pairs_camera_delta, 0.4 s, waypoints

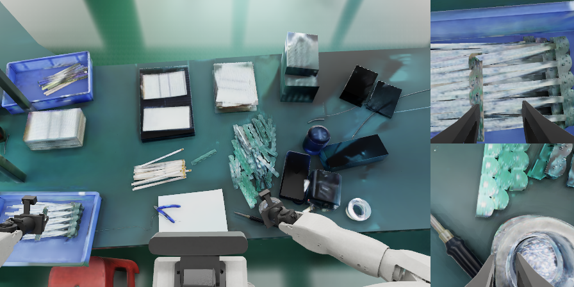R 211 284 1344, -25 4 97, 87 -44 24, 20. L -674 293 1247, 2 -1 100, 100 6 -2, 40. Camera 1368, 0 -47 -88

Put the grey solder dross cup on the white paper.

R: position x=-153 y=-6 z=-33 rotation rx=+0.7 ry=-4.4 rz=-8.0 grip=-20 | L: position x=+0 y=+0 z=+0 grip=+1
